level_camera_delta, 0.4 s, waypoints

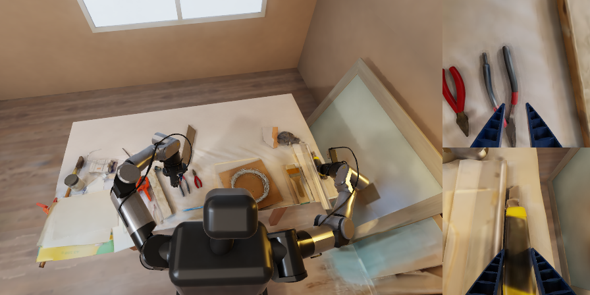R 550 1149 653, -9 77 64, 99 0 14, 33. L -252 1116 562, 5 98 -20, -97 0 -23, 25. Camera 1177, -1 82 57, 100 2 0

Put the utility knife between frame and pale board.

R500465499500500500467 L500500500500500500501
